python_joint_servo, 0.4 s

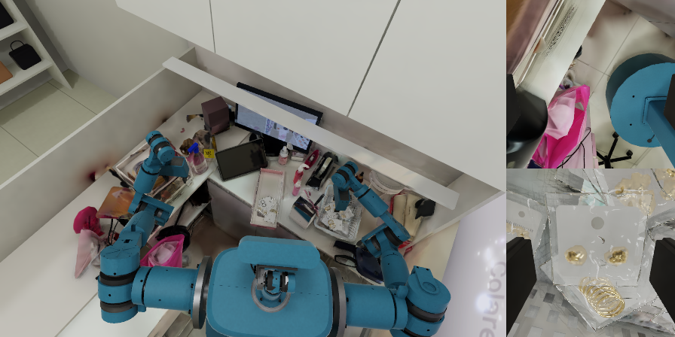R joints 148 -78 34 75 52 -110 -42, 498 -337 60, -7 -7 -99, -100 0 7, 57. L joints -132 -79 114 -114 -42 141 -46, 470 405 230, 4 -3 -100, -2 -100 3, 72. Camera -110 48 1288, 53 2 -85, 8 -100 2
right.servo_j([2.582, -1.366, 0.599, 1.302, 0.905, -1.911, -0.735])
right.gripper.move(0.057)
left.servo_j([-2.300, -1.377, 1.982, -1.994, -0.731, 2.463, -0.802])
left.gripper.move(0.072)

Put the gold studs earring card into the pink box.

right.servo_j([2.582, -1.367, 0.599, 1.278, 0.910, -1.902, -0.750])
right.gripper.move(0.055)
